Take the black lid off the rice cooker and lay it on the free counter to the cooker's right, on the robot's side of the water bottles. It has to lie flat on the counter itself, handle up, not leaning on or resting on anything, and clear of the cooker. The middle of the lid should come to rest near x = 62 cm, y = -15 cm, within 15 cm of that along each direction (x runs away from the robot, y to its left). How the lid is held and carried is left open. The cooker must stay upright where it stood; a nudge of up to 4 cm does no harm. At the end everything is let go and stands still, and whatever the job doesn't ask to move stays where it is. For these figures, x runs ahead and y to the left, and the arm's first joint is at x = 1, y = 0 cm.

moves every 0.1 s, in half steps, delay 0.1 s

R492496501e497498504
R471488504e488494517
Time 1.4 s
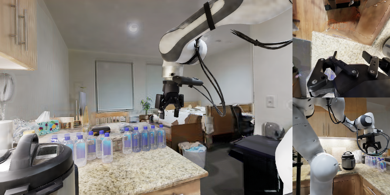C500 R526525406494599508420500440079e597449301

R438474508500502498500e475488535
R394458512501504496500e454482559
R347444510501506494500e431478582
R308438503499508494500e404478598
R276440487497508492500e379484609
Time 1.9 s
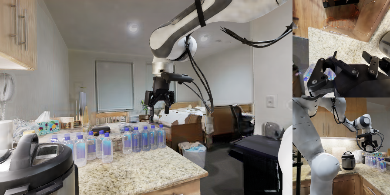C500 R508519405494599511419501441079e591448307

R252444468497508492500e357492610
R233454443495508491500e339506606
R306470459495508491500e371508578
R304478440495508493500e364520569
R299482417495508495500e357532558
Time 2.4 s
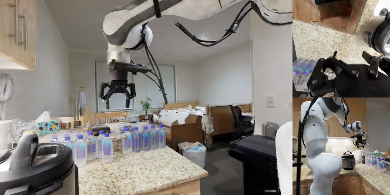C500 R466513394496599510418502443079e571447321

R280484381495508495500e344544550
R274492349494508497500e338556537
R289502339495508495500e338566523
R320510349495508495500e349570513
R357512372495508495500e370568505
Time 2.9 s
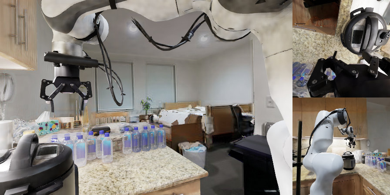C500 R429513364496600506417499445079e550454326

R391508405497508496500e395560502
R429500442499508496500e423548502
R459494476501506496500e449534503
R480488499
R493486507
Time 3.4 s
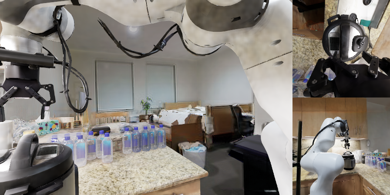C500 R415516350496600503416499447079e536461325

R499486508
R501490506
R501492506
R499494506
R497498504
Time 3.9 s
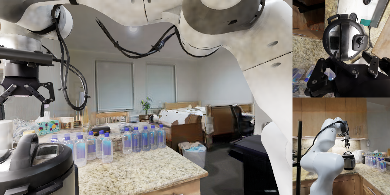C500 R415514351497600504415500448079e535462326

hold
hold
hold
hold
hold
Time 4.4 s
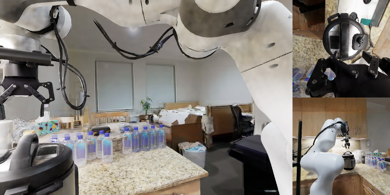C500 R414514351498600504415500448079e534462326

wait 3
R510522497500500500486
R519544496500500500486
R521566497500500500489
R523580497
R523576497
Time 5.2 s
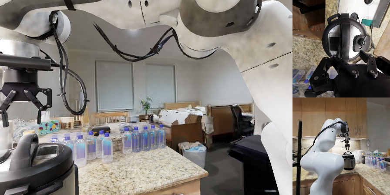C500 R415521350499600504415502448065e534462326

R523566497
R521548497
R521534497
R518518498501500506460
R516508498501500506460
